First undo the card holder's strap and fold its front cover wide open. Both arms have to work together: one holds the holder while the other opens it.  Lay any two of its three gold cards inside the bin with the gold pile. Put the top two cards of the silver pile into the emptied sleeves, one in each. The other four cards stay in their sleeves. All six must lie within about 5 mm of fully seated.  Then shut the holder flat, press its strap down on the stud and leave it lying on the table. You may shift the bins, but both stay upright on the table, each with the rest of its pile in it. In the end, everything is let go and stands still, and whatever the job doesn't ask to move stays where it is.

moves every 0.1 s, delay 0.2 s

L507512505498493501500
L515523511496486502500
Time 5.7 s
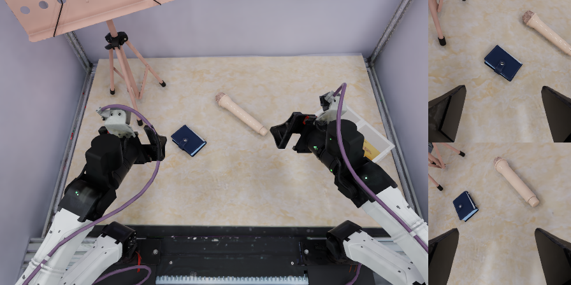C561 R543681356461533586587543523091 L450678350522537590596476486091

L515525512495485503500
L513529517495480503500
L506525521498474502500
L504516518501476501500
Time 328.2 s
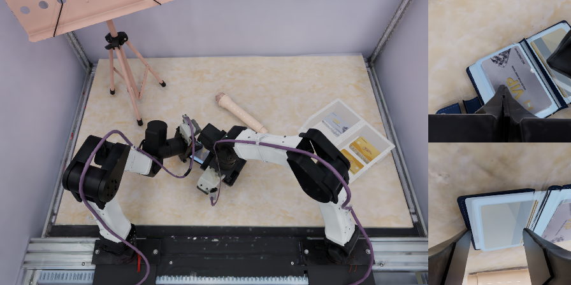C561 R502742358487599511415483551063 L483733372578543546551500414000

R493502501 L496505497497498502500
R493502501 L496505497497498502500
R493502501 L496505497497498502500
R493502501 L496505497497498502500
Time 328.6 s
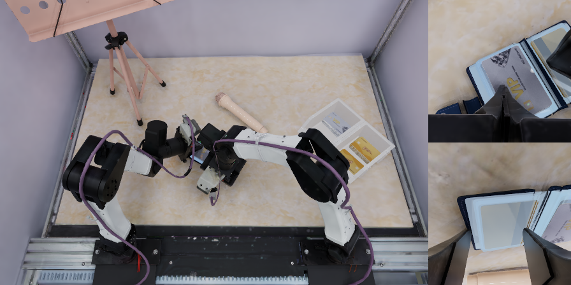C561 R502742358488599511415484551063 L483733372578543546551500414000

R493501501 L496505497497498502500
R493501501 L496505497497498502500
R493501501 L496504497497498502500
R493501501 L496504497497498502500
R493501501 L496505497497498502500
R493501501 L496505497497498502500
R493499501 L496505497497498502500
R493498501 L496505497497498502500
R492496501 L496504497497498502500
R492494501 L496504497497498502500
R492494501 L496505497497498502500
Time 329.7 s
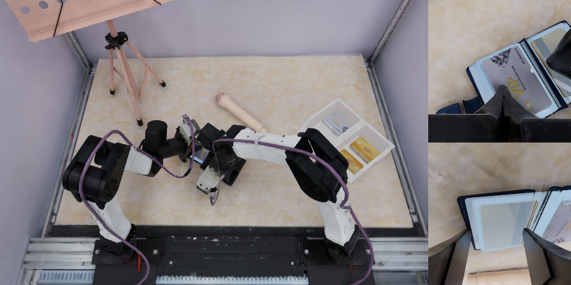C561 R502742358488599511415484551063 L483733372578543546551500414000

R492494501501499503500 L496505497497498502500
R492494501501499503500 L496505497497498502500
R492494501501499503500 L496504497497498502500
R492494501501499503500 L496505497497498502500
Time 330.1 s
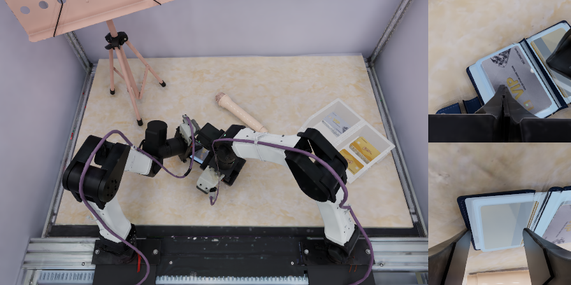C561 R502742359488599510415485551063 L483733372578543546551500414000

R492494501501500503500 L496505497497498502500
R493494501501500503500 L496505497497498502500
R493494502501500503500 L496505497497498502500
R494495502 L496505497497498502500
R494495502 L496505497497498502500
R494495502 L496505497497498502500
R494495503 L496504497497498502500
R495495503 L496505497497498502500
R495495503 L496505497497498502500
R495495502 L496505497497498502500
R495495502 L496504497497498502500
R495495502 L496505497497498502500
R495496502 L496505497497498502500
R495496502 L496504497497498502500
R495496502 L496505497497498502500
R496497502 L496505497497498502500
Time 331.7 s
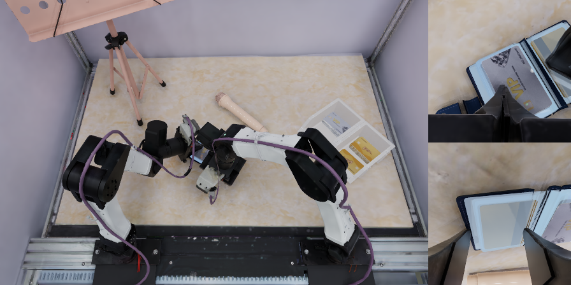C561 R501741359488599510416485551064 L483733372578543546551500414000

R496497502 L496504497497498502500
R496497502 L496505497497498502500
R496497502 L496504497497498502500
R496497502 L496505497497498502500
R496497502 L496504497497498502500
R496497502 L496504497497498502500
R496497502 L496504497497498502500
R496498502 L496505497497498502500
R496498502 L496505497497498502500
R497498502 L496505497497499502500
R497498502 L496505497497499502500
R497498502 L496505497497498502500
R496496502 L496504497497498502500
R496495503 L496504497497498502500
R495493503 L496505497497499502500
R495491503 L496505497497499502500
